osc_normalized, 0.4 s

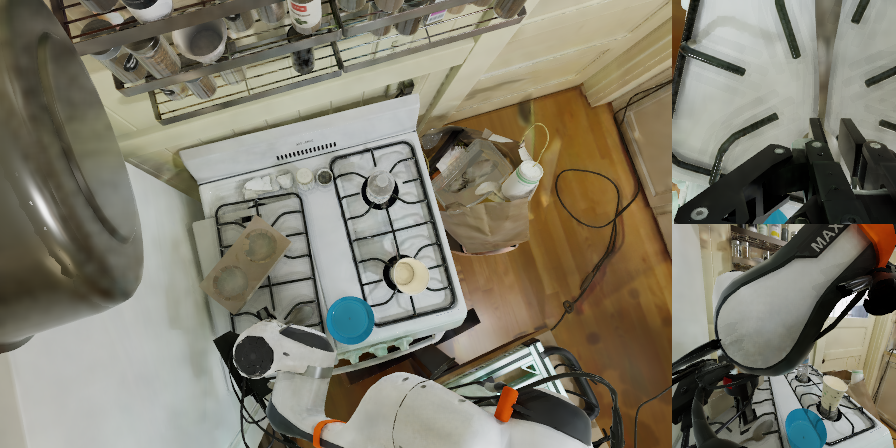R 411 352 108, 0 0 -100, 100 9 0, 15. Camera 474 177 1232, 10 -5 -99, -42 -91 0

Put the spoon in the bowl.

[0.012, 0.005, -0.157, 0.000, 0.000, 0.000, 0.65]
